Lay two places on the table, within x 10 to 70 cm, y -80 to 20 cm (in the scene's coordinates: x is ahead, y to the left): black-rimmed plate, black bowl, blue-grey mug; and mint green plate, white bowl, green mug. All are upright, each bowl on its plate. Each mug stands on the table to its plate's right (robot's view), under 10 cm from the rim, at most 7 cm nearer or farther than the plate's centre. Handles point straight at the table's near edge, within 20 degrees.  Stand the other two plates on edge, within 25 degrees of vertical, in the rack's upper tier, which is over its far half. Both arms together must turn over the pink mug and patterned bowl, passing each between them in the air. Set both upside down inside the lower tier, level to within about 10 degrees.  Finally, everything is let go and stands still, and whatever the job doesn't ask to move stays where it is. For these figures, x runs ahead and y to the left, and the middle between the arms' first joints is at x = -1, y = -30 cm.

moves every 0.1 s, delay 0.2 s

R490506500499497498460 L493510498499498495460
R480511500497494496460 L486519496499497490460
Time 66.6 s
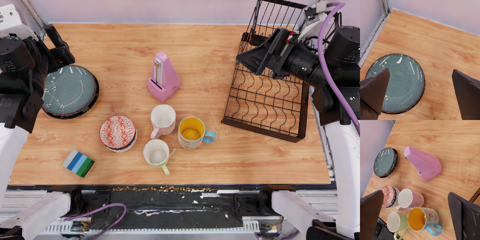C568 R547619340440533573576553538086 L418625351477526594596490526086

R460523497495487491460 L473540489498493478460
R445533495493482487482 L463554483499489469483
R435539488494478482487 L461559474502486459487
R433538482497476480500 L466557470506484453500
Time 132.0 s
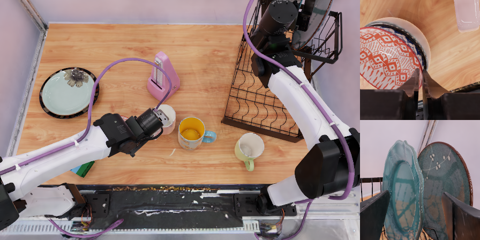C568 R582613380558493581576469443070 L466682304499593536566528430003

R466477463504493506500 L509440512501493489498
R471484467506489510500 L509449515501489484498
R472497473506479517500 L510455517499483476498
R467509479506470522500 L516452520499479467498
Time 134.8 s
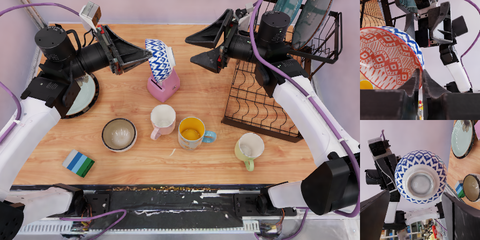C568 R510623347410518539521598503070 L485614340586503551520406472003

R497502504 L499494499
R498501502 L499495499
R498501501 L499495499
L499496499
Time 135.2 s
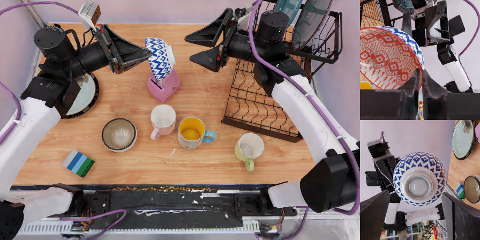C568 R509623348410517540520598503070 L485614340586502551519406470003

R499502499 L500497500
R499502499
R500503499
R500503500 L500502501
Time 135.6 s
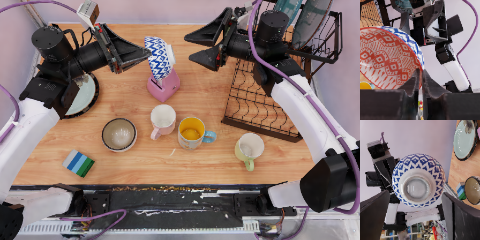C568 R509623348410516540519598504070 L485612340586501551519407469003

R500503500 L500503501
R500502500 L500503501
R500502500
R500502500
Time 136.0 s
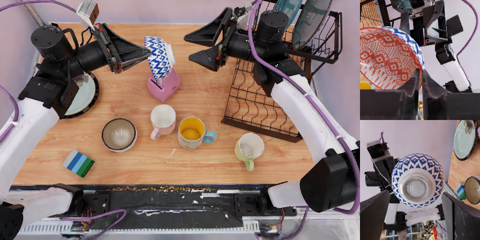C568 R509623348410516539519598504070 L485612340586501551519407470003

R500502500
R500502500
R500502500
R500502500
R500502500
R500502500
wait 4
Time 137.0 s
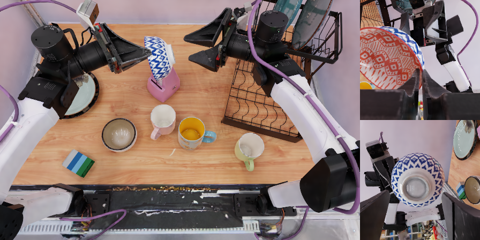C568 R509623348410517539519598504070 L485612340586501551520407470003

hold
R494500497501501498500
R488499493501502497500
R480500491501502497500
R477499491503502497500
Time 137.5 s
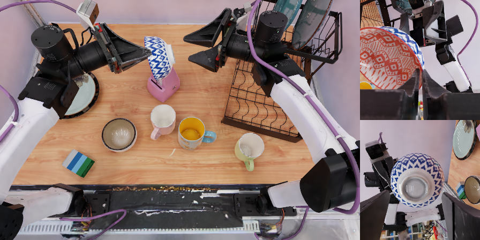C568 R507624348410518539520598502070 L485612340586501551520407470003

R478498493504502498500
R480497496504502499500
R489496499504502499500
R496495502504502500500
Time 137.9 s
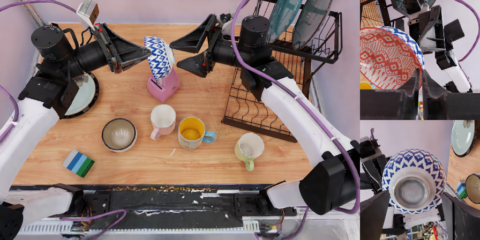C568 R499626344410521538523597501070 L485612340586501551520407470003

R498494501503501500500
R499494500503501500500
R499494500503500501500
R499494500503500501500
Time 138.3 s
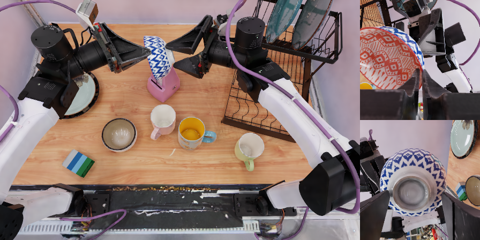C568 R498626345411521540524597501070 L484612340585501552520407470003

R499494500503500501500
R499494500503500500500
R499495499
R499495499
R499495499
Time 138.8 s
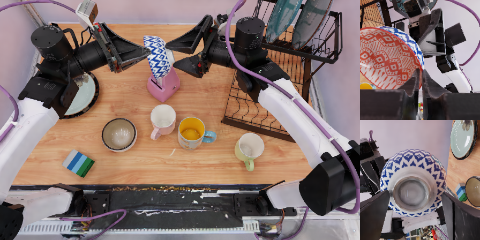C568 R498626345411521541524597502070 L484612340585501553520407470003

R499495499
R500495499
R500496499
R500496499
